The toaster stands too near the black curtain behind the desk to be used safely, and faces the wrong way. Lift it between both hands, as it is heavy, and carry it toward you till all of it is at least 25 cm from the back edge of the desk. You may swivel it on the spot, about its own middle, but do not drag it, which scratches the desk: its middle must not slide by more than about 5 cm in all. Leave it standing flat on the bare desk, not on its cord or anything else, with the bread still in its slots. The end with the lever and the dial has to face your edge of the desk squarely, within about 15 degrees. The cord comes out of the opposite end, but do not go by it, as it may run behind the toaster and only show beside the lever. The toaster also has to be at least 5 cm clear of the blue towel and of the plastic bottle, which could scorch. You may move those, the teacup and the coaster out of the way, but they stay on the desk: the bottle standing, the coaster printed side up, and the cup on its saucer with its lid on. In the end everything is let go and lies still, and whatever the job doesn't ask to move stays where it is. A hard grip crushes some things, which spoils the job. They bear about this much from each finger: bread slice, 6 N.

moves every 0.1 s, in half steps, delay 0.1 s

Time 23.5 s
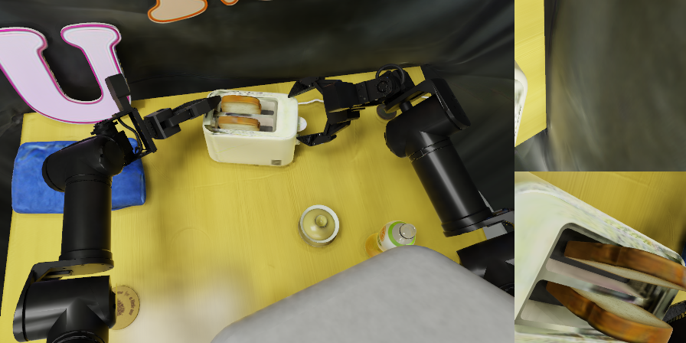C568 R520684358430570515479460589093e594641268 L477680371575524562556427461062e438636254

R483464508505500507500 L525470495501506494500
R485474504504500504500 L525480493501506494500e494498499
R485478504 L527482495501506492500
R485482504504498504509 L527488493501506494500
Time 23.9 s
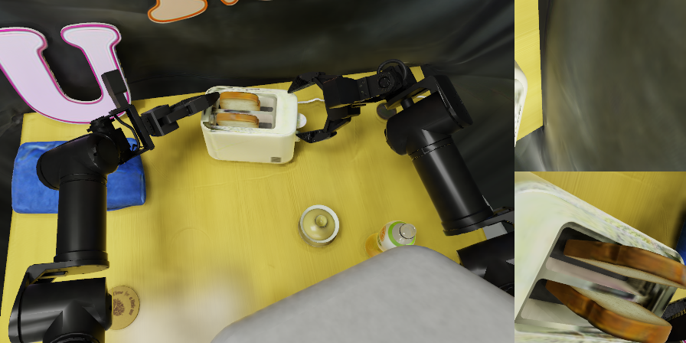C568 R520681359430570516480459589093e594641268 L477677372575524562556427461063e437636253

R487484505 L529486493501506494500
R487484507 L527484495503504494500
R487484505 L527486495503504494500
R485484504 L527486493501506492500
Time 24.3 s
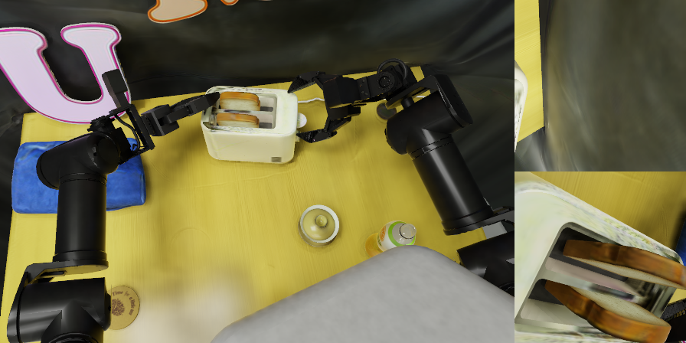C568 R520681359430570516479459589093e594640268 L477677372575524562556427461063e436636253

R485482504 L527486493501506492500
R485482504 L527484495501506494500
R485484504 L527484495503506494500
R485482504 L527484495503504494500
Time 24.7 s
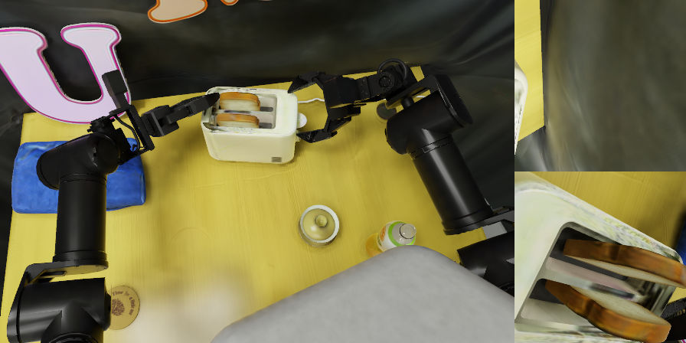C568 R520681359430570515479460589093e594640268 L477677371575524562556427461063e436636253

R485482504 L527486495503504494500
R485482504 L527486495501506492500
R485482504 L527486495501506492500
R485484504 L527484495501504494500
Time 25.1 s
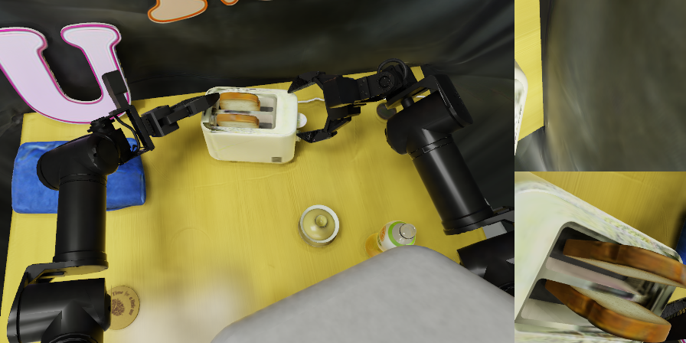C568 R520681359430570515479459589093e594640268 L477678371575524562556427461063e436636253

R485484504 L527484495503504494500
R485484504 L527484495503506492500
R485484504 L527484495503506492500
R485484504 L527484495501506494500
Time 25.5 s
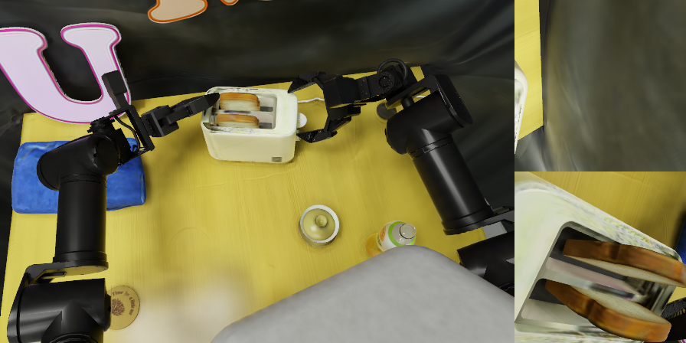C568 R520681359430570515479459589093e594640268 L477678371575524562556427461063e436636253

R485484504 L527484495501506494500
R485484504 L527484495503506494500
R485484504 L527486495503504494500
R485484504 L527486495501504494500
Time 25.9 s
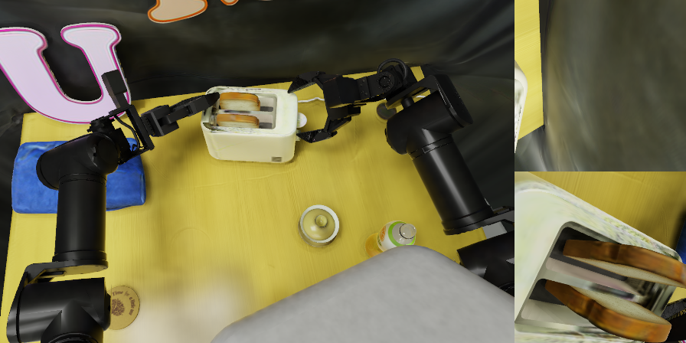C568 R520681359430570515479459589093e594640268 L477677371575524562556427460063e436636253

R485484504 L527486495501504494500
R485484504 L527486495501506494500
R485484504 L527484495503506492500
R485484504 L527484495503506494500
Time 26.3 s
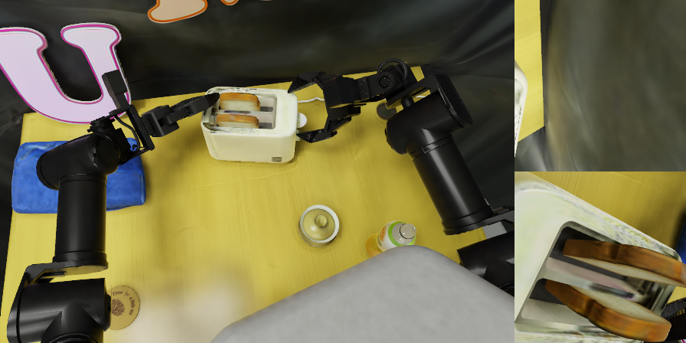C568 R520681359430570515479459589093e594640268 L477677371575524562556427461063e436636253

R485484504 L527486495501504494500
R485484504 L527486495501504494500
R485484504 L527486495501506494500
R485484504 L527486495503506494500
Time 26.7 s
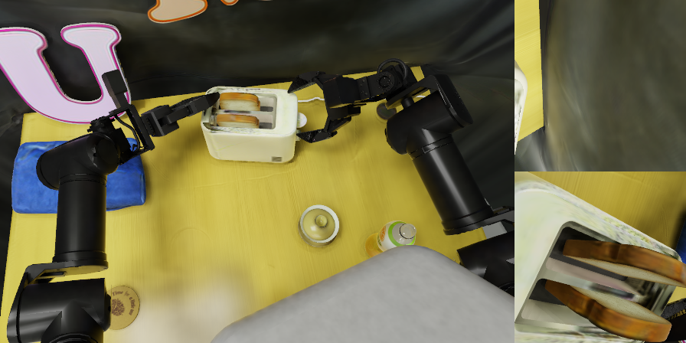C568 R520681359430570515479459589093e594640268 L477677371575524562556427461063e436636253

R485484504 L527486495503506494500
R485484504 L527486495501504494500
R485484504 L527486495501504494500
R485484504 L527486495503506492500
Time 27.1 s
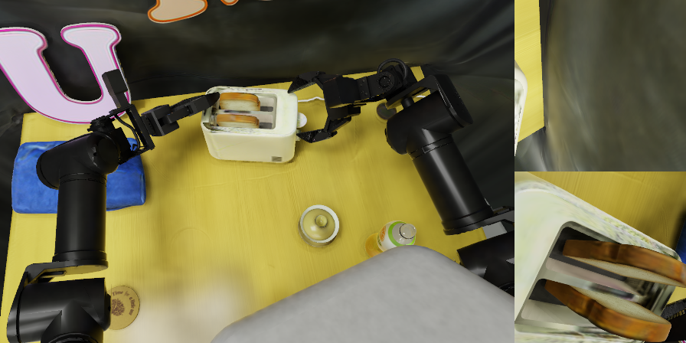C568 R520681359430570515479459589093e594640268 L477677371575525562556427461063e436636253

R485484504 L527486495503506492500
R485484504 L527486495501504494500
R485484504 L527484495501504494500
R485484504 L527484495501506492500
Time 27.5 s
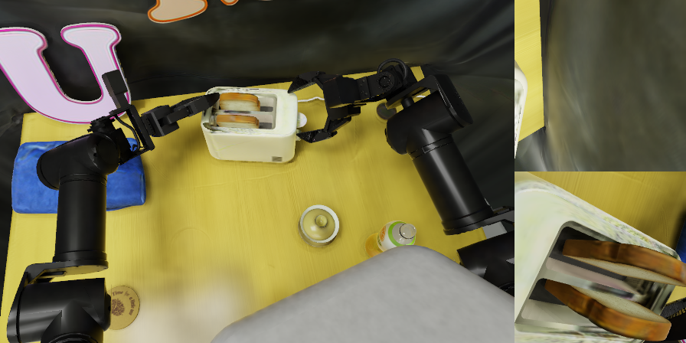C568 R520681359430570515479459589093e594640268 L477678371575524562556427461063e436636253

R485484504 L527484495503506492500
R485484504 L527484495503504494500
R485484504 L527484495503504494500
R485484504 L527486495501506494500
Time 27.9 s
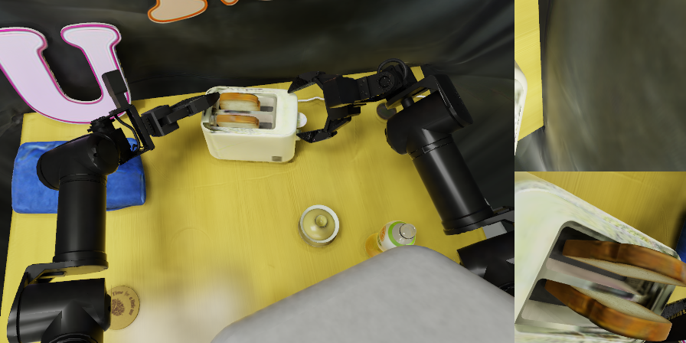C568 R520681359430570515479459589093e594640268 L477677371575524562556427461063e436636253

R485484504 L527486495501506494500
R485484504 L527486495501506494500
R485484504 L527486495503504494500
R485484504 L527484495503504494500
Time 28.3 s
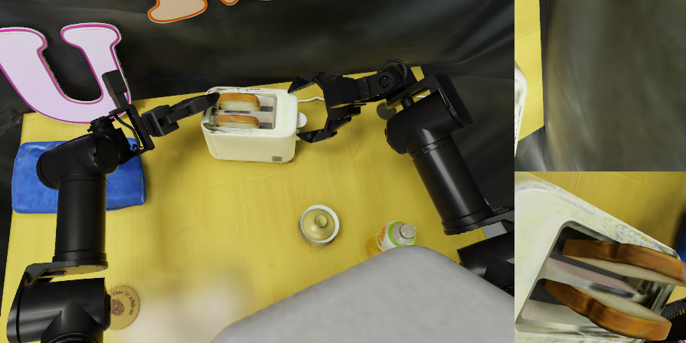C568 R520681359430570515479459589093e594640268 L477677371575524562556427461063e436636253

R485484504 L527486495501506492500
R485484504 L527486495501506492500
R485484504 L527484495503506494500
R485484504 L527484495503504494500
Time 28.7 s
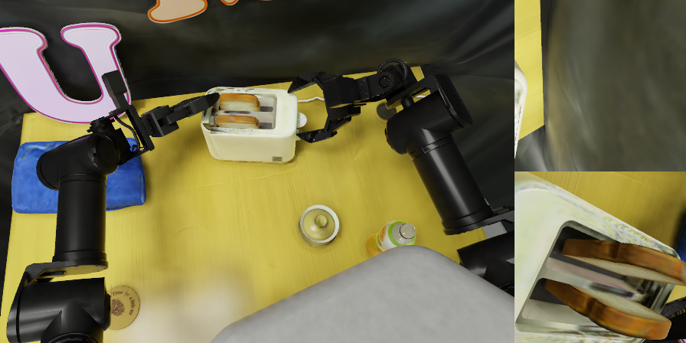C568 R520681359430570515479459589093e594640268 L477678371575524562556427461063e436636253

R485484504 L527484495503504494500
R485484504 L527486495501506494500
R485484504 L527486495501506494500
R485484504 L527486495501506494500
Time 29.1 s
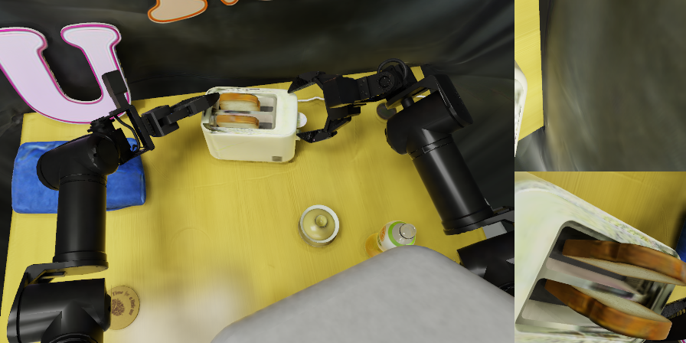C568 R520681359430570515479459589093e594640268 L477677371575524562556427461063e436636253

R485484504 L527486495501504494500
R485484504 L527486495501504494500
R485484504 L527484495503506492500
R485484504 L527484495503506492500
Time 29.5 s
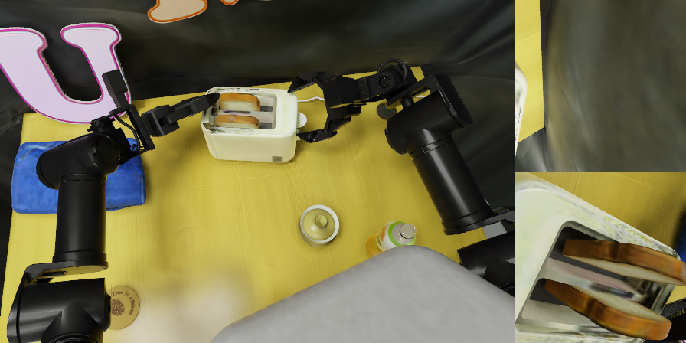C568 R520681359430570515479459589093e594640268 L477678371575524562556427461063e436636253

R485484504 L527486495501506494500
R485484504 L527484495501504494500
R485484504 L527484495503504494500
R485484504 L527484495503506492500
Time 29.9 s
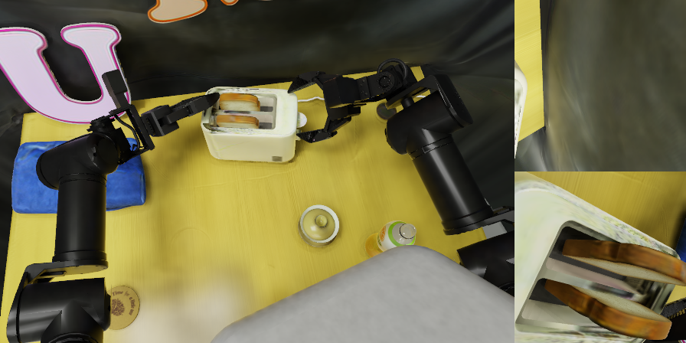C568 R520681359430570515479459589093e594640268 L477677371575524562556427461063e436636253

R485484504 L527486495501506492500
R485484504 L527486495501506494500
R485484504 L527484495503504494500
R485484504 L527484495503504494500
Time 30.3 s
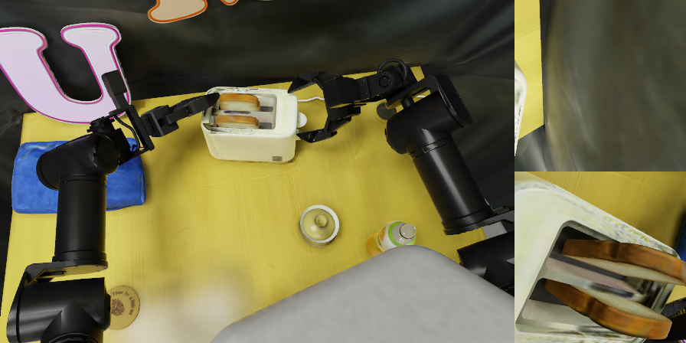C568 R520681359430570515479459589093e594640268 L477677371575524562556427461063e436636253

R485484504 L527486495501506494500
R485484504 L527486495501506494500
R485484504 L527486495501506494500
R485484504 L527484495503504494500
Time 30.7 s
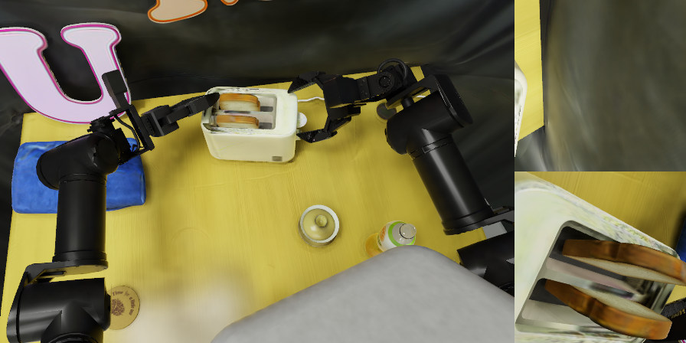C568 R520681359430570515479459589093e594640268 L477678371575524562556427461063e436636253

R485484504 L527484495503504494500
R485484504 L527486495501506492500
R485484504 L527486495501506492500
R485484504 L527484495503506494500
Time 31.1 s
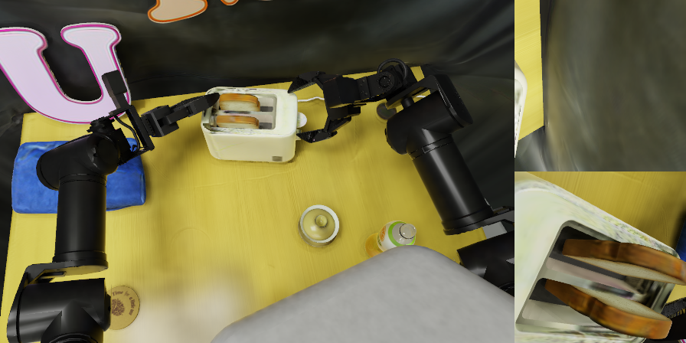C568 R520681359430570515479459589093e594640268 L477678371575524562556427461063e436636253

R485484504 L529484495503504494500
R485484504 L527484495503504494500
R485484504 L527486495501506494500
R485484504 L527486495501506494500
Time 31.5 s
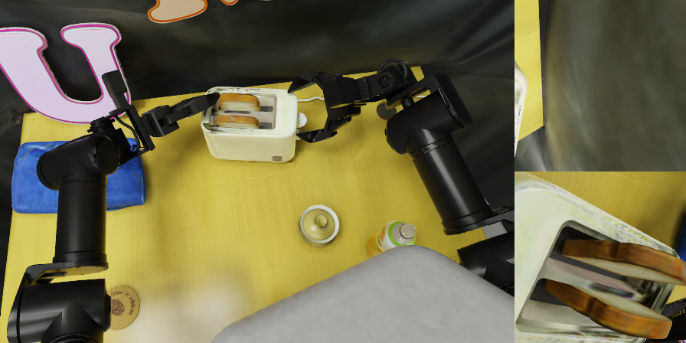C568 R520681359430570515479459589093e594640268 L477677371575524562556427461063e436636253

R485484504 L527486495501506494500
R485484504 L527486495503504494500
R485484504 L527486495503504494500
R485484504 L527486495501506492500
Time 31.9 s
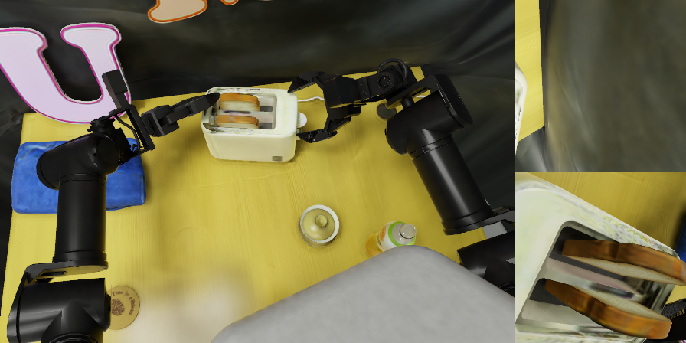C568 R520681359430570515479459589093e594640268 L477678371575524562556427461063e436636253

R485484504 L527484495501506492500
R485484504 L527484495503506494500
R485484504 L527484495503504494500
R485484504 L527484495503504494500
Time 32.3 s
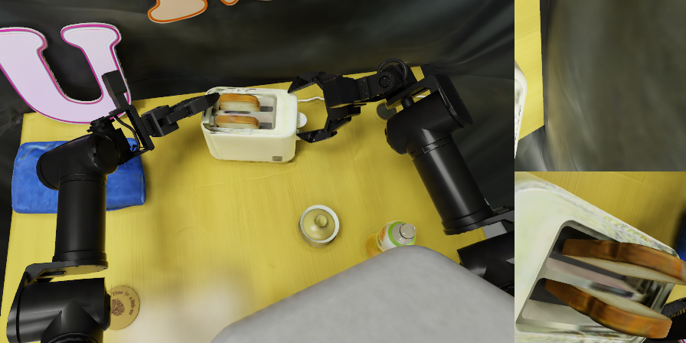C568 R520681359430570515479459589093e594640268 L477677371575524562556427460063e436636253

R485484504 L527486495501506494500
R485484504 L527486495501506494500
R485484504 L527484495501506494500
R485484504 L527484495501504494500
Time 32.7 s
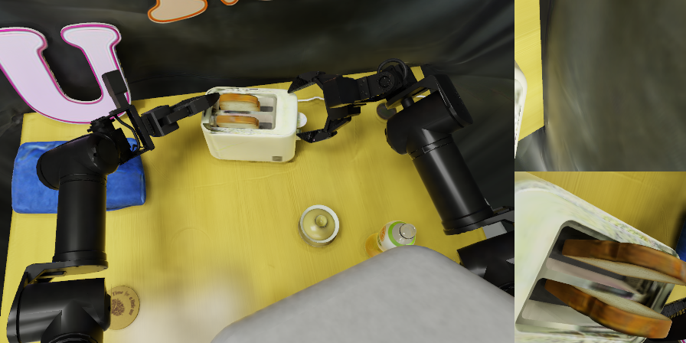C568 R520681359430570515479459589093e594640268 L477678371575524562556427461063e436636253

R485484504 L527484495503504494500
R485484504 L527484495503506492500
R485484504 L527486495501506492500
R485484504 L527486495501506494500
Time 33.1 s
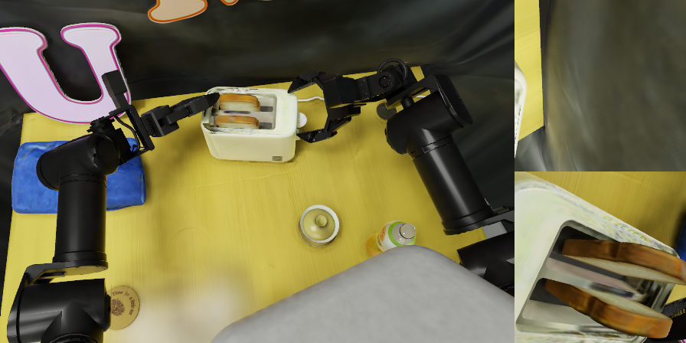C568 R520681359430570515479459589093e594640268 L477678371575524562556427461063e436636253

R485484504 L527484495503504494500
R485484504 L527484495503504494500
R485484504 L527486495501506494500
R485484504 L527486495501506492500
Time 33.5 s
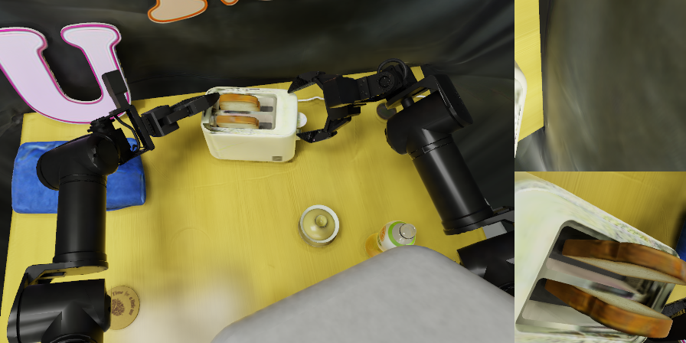C568 R520681359430570515479459589093e594640268 L477677371575524562556427461063e436636253

R485484504 L527484495501506492500
R485484504 L527484495503504494500
R485484504 L528484497503504494500
R485484504 L527484495501506494500
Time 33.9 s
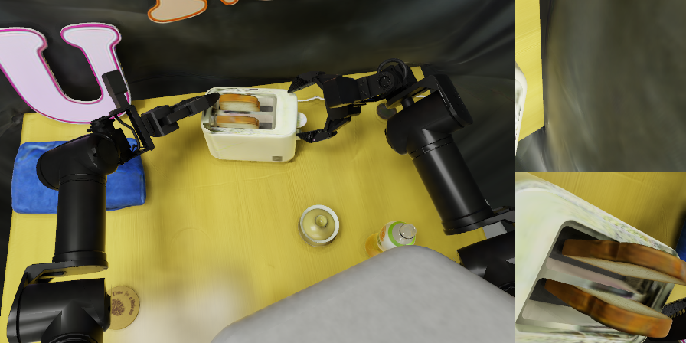C568 R520681359430570515479459589093e594640268 L477677371575524562556427461063e436636253

R485484504 L527486495501506492500
R485484504 L527484495503506492500
R485484504 L527484495503504494500
R485484504 L527484495503504494500
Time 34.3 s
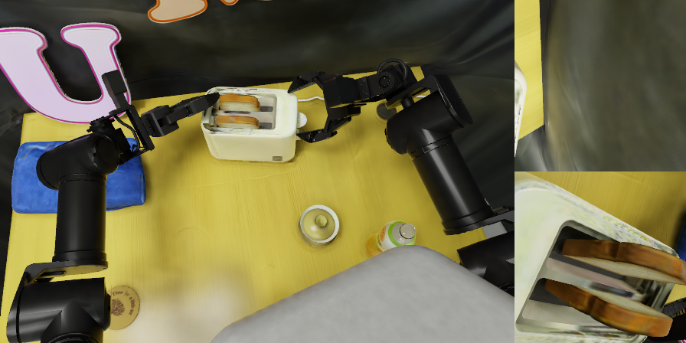C568 R520681359430570515479459589093e594640268 L477677371575524562556427461063e436636253

R485484504 L527486495501506494500
R485484504 L527486495501506492500
R485484504 L527484495501506494500
R485484504 L527484495503504494500
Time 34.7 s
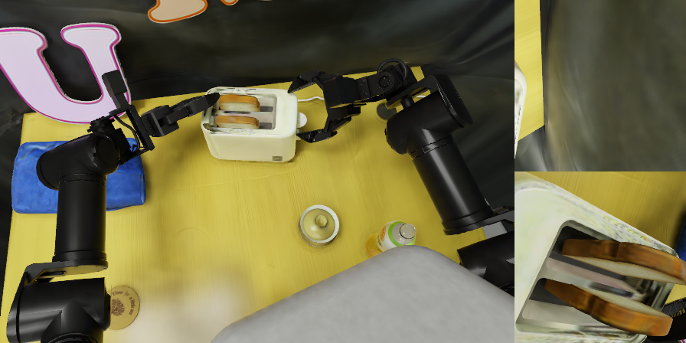C568 R520681359430570515479459589093e594640268 L477678371575524562556427461063e436636253

R485484504 L527484495503504494500
R485484504 L527486495501506492500
R485484504 L527486495501506492500
R485484504 L527484497503504494500
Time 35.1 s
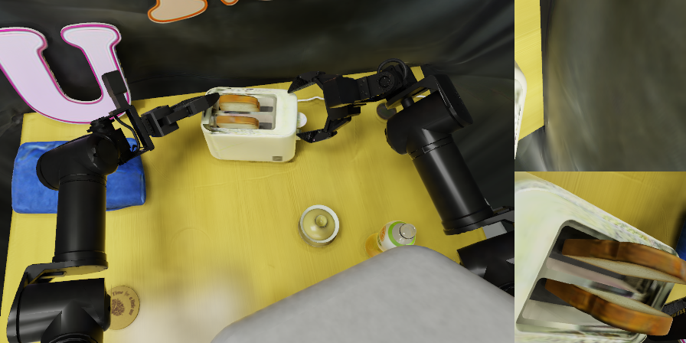C568 R520681359430570515479459589093e594640268 L477678371575524561555427461063e436636253

R485484504 L528484497503504494500
R485484504 L527484495503506494500
R485484504 L527484495501506494500
R485484504 L527484495501504494500
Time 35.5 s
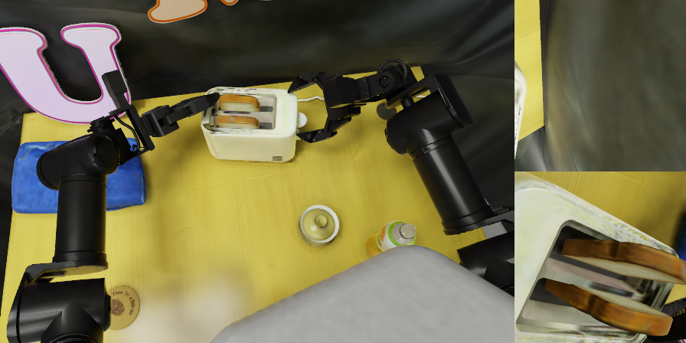C568 R520681359430570515479459589093e594640268 L477677371575524562556427461063e436636253

R485484504 L527486495503504494500
R485484504 L527484495503506492500
R485484504 L527486495501506492500
R485484504 L527486495501506494500
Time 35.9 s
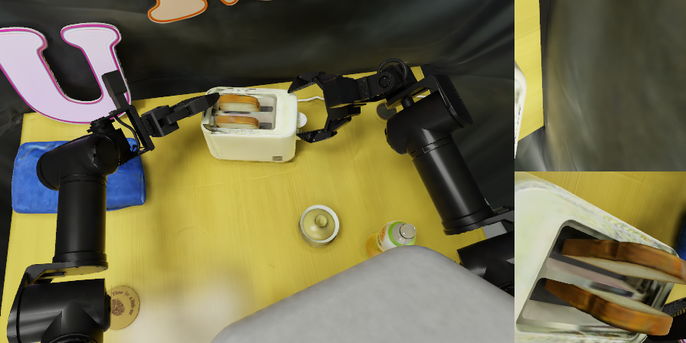C568 R520681359430570515479459589093e594640268 L477678371575524562556427461063e436636253

R485484504 L527484495503504494500
R485484504 L527484495503504494500
R485484504 L527486495501506494500
R486476500504500504500 L527478491501506492500
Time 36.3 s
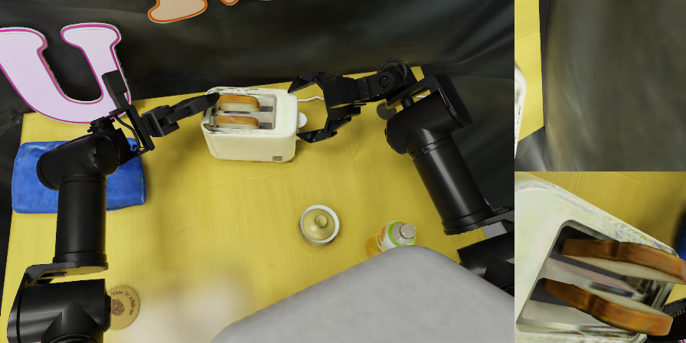C568 R520681359430570515479459589093e594641268 L477678371575524562556427461063e436636252

R484470496504502504500 L527470489501508492500
R481466486503502506500 L526464479501510492500
R483466476503502506500 L525464471499512492500
R480472464503504506500 L524468460499514492506
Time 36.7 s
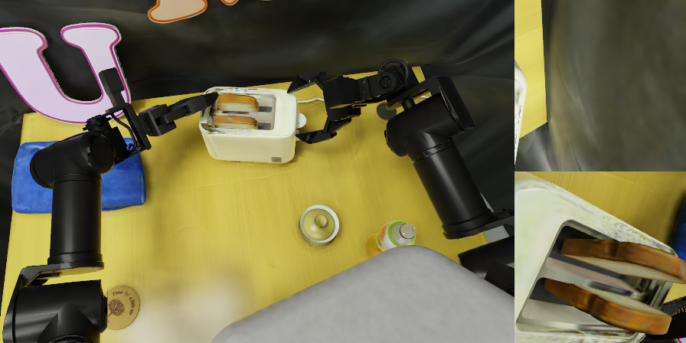C568 R519678356430569516481460589093e595642265 L476675370576525560555427460063e435636252

R477478453503506506500 L523476452499516492500
R476484443503508506500 L520482444497518492500
R477486439503508506500 L519484440495520491500
R475488435503508506500 L517486439495520491500
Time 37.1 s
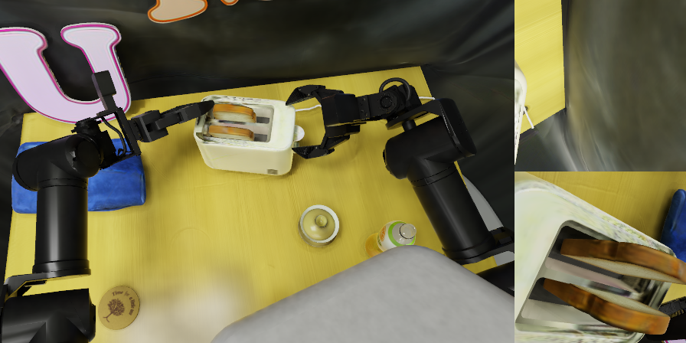C568 R517676346430568520486460590093e597647256 L475673362580525554552425458063e430637249

R475488435503508506500 L517488439495520491500
R475490435503508508500 L515488437495520491500
R475490437503508508500 L515488437495520493500
R477490439503508506500 L515490437495520493500
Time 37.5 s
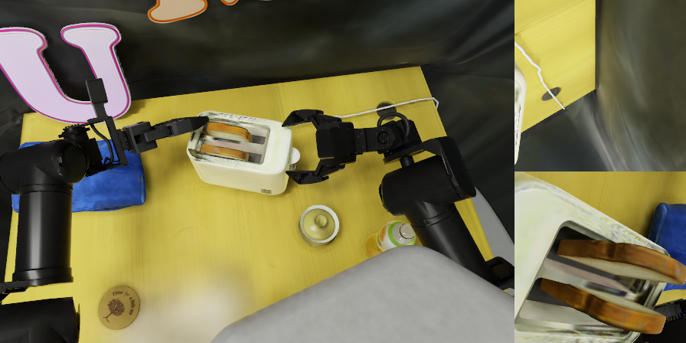C568 R514676331429566524493459591093e598652241 L473672350586527543546423456063e425635245

R477488437503508506500e511508439 L515490437495518491500
R475490435503508506500e511504439 L513490435495518491500
R477492435504508504500 L515490433495520493500
R477492437504508504500 L515490435493520493500
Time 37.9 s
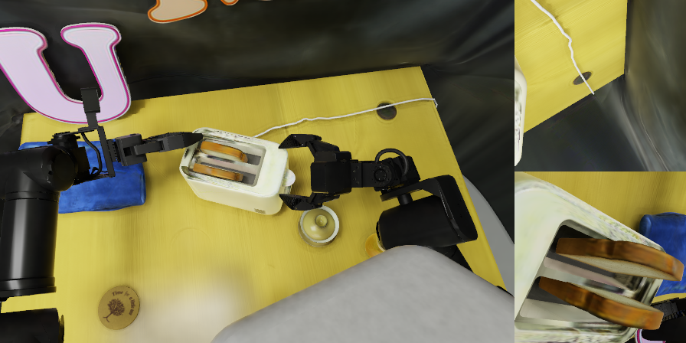C568 R511676320430565528499459591093e599653230 L471672341590527535542422454063e420634242

R475488437503508506500 L513490435493520493500
R475488435503508506500 L513492435493520493500
R477488435503508506500 L513492435493520493500
R476490441503508506500e510490445 L513496437492518495500
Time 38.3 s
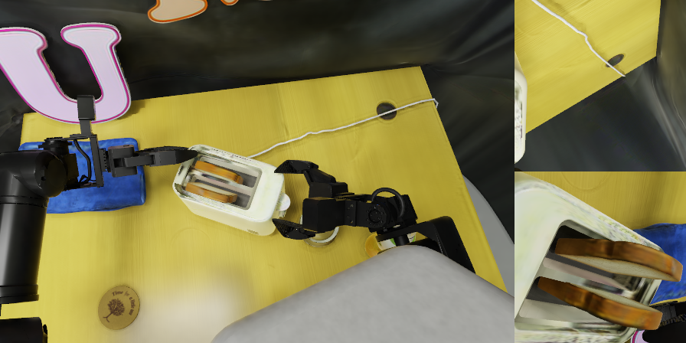C568 R507676305430563533505458591093e600653215 L469672329593528523536419453063e415632239

R480492447503508506500e511488451 L513498441494516495500
R483496458504506504500 L514502449495514493500
R486498466504504502500 L515504455495514493500
R490500481 L516506466495510493500
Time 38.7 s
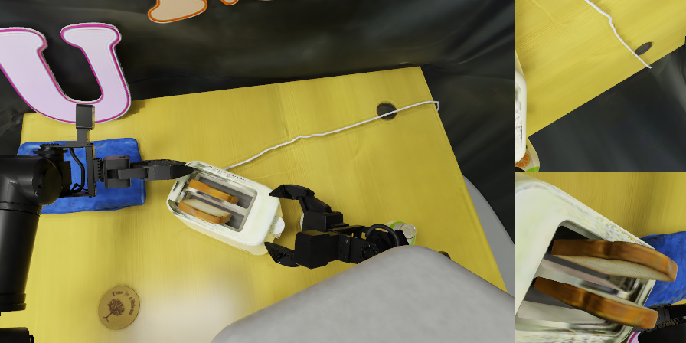C568 R504677294431562536509459591093e601651206 L468673321594529515533419452063e413631237

R493500491504504504500 L517506476497508494500
R498506502504504502500 L518510482497506494500
R497510506e512496503 L518516486497504494500
R499510510e513496506 L517514490499504494500
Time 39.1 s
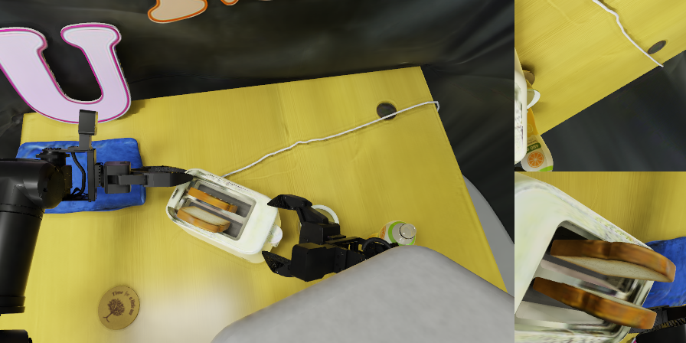C568 R503680292431562536511459591093e602650203 L468677319595530514533418453063e413631236

R499510508 L515512490499504494500
R499506506 L513508491499504494500
R500500500500500500500 L500500500500500500500
R500500500500500500500 L500500500
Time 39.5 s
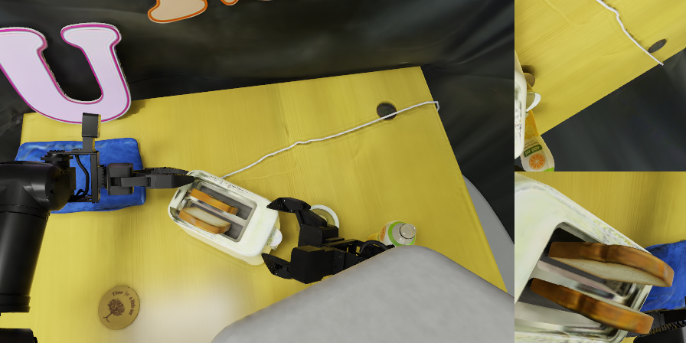C568 R504683292431563536511460591093e603649203 L469678319595528513531418452061e413631237

R496494502
hold
hold
hold
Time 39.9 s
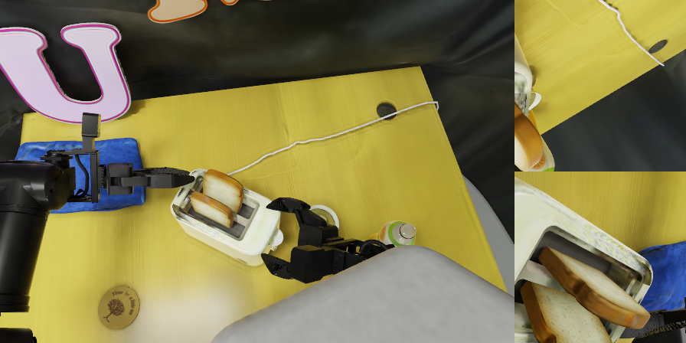C568 R503682291430562535510460591093e603649203 L468678319595528513531418452060e413631237

hold
hold
hold
hold
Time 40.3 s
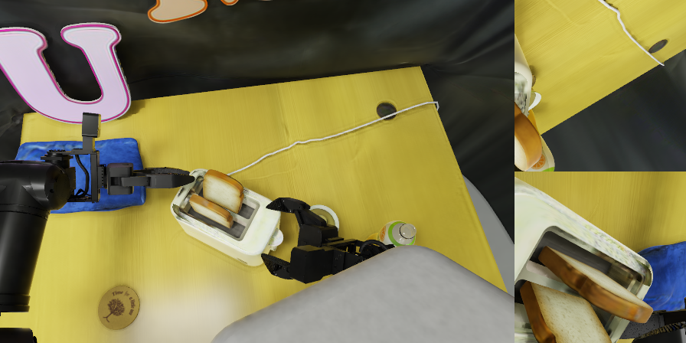C568 R503682291430562535510460591093e603649203 L468678319595528513531418452060e413631237

hold
hold
hold
hold
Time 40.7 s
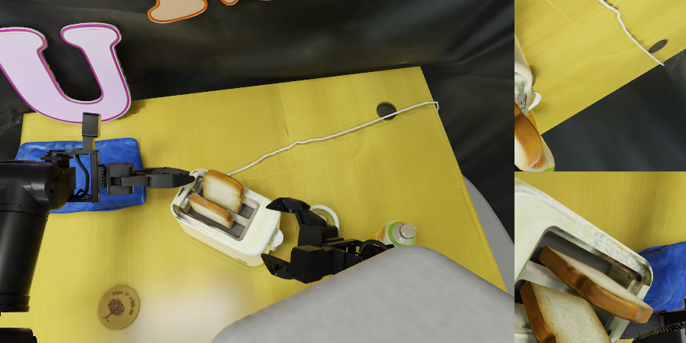C568 R503682291430562535510460591093e603649203 L468678320595528513531418452060e413631237

hold
hold
hold
hold
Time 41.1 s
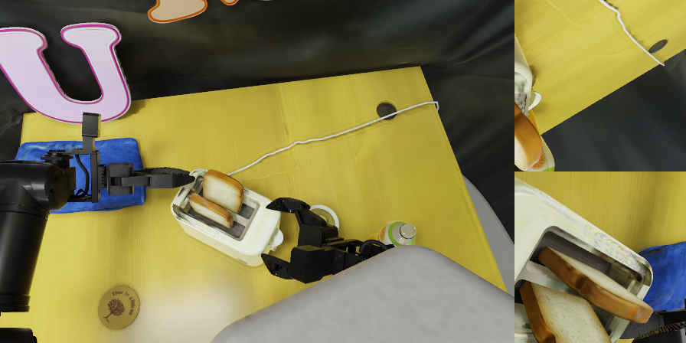C568 R503682291430562535510460591093e603649203 L468678320595528513531418452060e413631237

hold
hold
hold
hold
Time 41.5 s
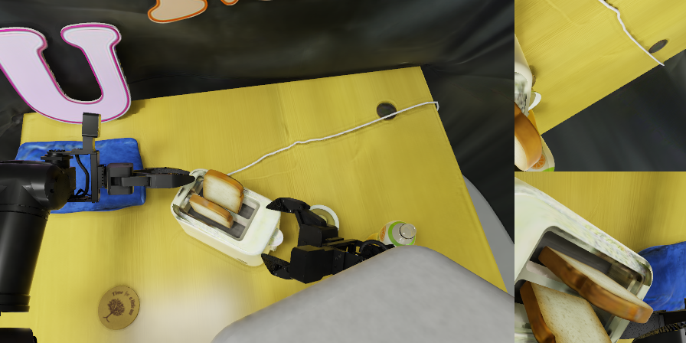C568 R503682291430562535510460591093e603649203 L468678320595528513531418452060e413631237

hold
hold
hold
hold
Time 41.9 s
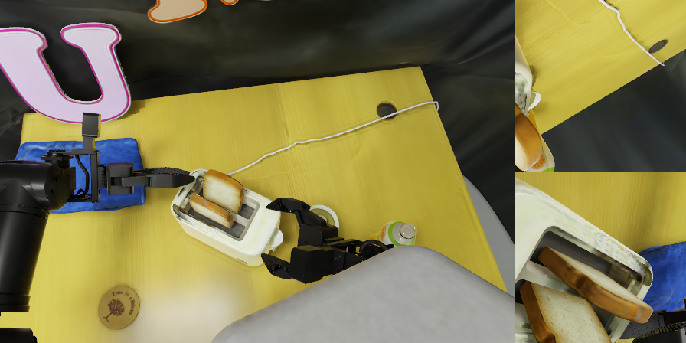C568 R503682291430562535510460591093e603649203 L468678320595528513531418452060e413631237

hold
hold
hold
hold
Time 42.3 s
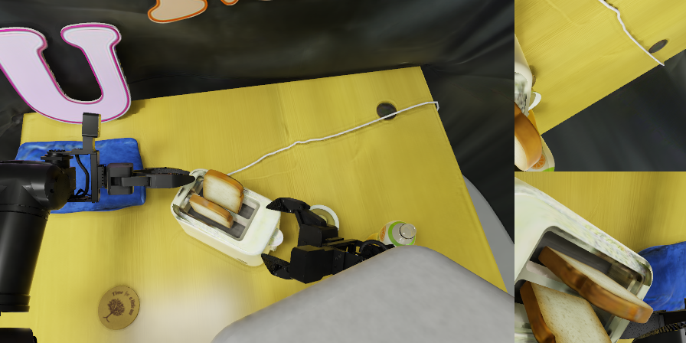C568 R503682291430562535510460591093e603649203 L468678319595528513531418452060e413631237

hold
hold
hold
hold
hold
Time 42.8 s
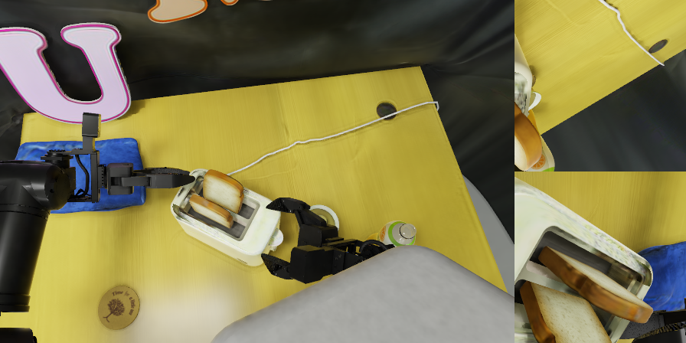C568 R503682291430562535510460591093e603649203 L468678319595528513531418452060e413631237

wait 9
R508500497 L493500505
R513500491 L489500511
R522490498500496496500 L478498500500496498500
R527484507499490492500 L469492489502492498514
R541460533502478486514 L446496458498484498500
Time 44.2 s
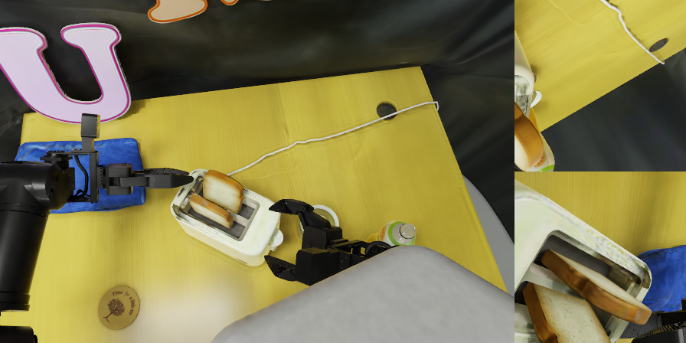C568 R506680291430563533506459591092e606648207 L466679318595527514531417453062e412631233

R551446548504468480500 L431496436495478493496
R551448566509468477460 L422502421491472493490
R541462563507468477460 L429504418489468493490
R529478562504466478460 L441506417489466491460
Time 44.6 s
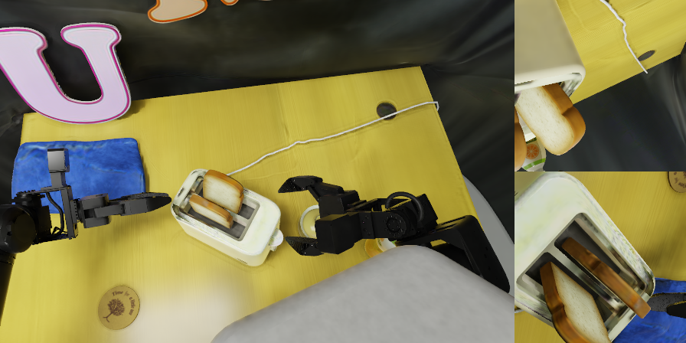C568 R514671298433573515477460589070e611648227 L455678304593522530532412465060e407632213

R523486563506466479460 L448510420489466491460
R517498560505468476460 L464512426489466491460e532516377
R512504554503468476460 L475512433489464491467e551522381
R508508551502466478469 L487508438491462489479
